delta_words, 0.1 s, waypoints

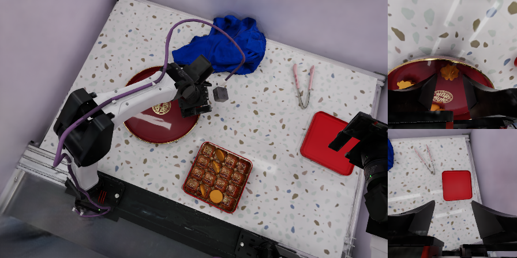R 398 495 75, 48 61 62, 85 -15 -51, 89. L -17 733 247, 27 96 5, 17 0 -98, 61. Camera 757, 0 98 21, 100 0 0

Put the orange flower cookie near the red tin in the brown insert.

R right 0 tipaway 0 L down 3 tipaway 0 close 9
